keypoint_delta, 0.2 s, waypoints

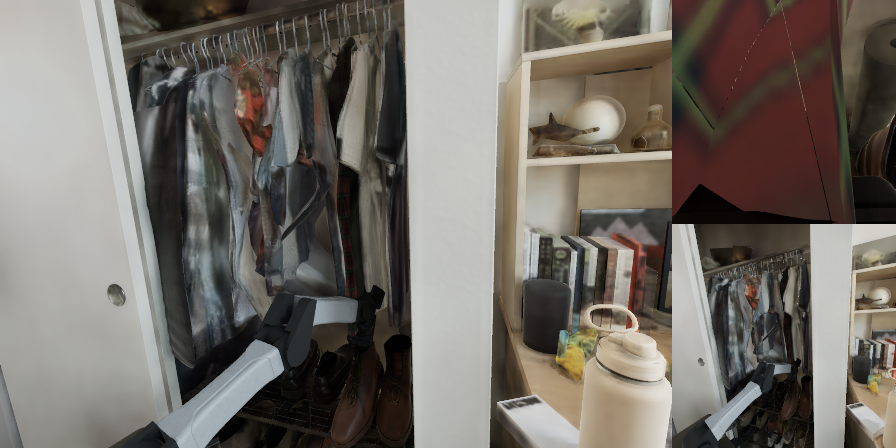R 31 558 922, -6 64 77, 97 23 -12, 6. Camera 492, -1 18 98, 100 6 0

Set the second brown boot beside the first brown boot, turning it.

R501525500500496503489494505
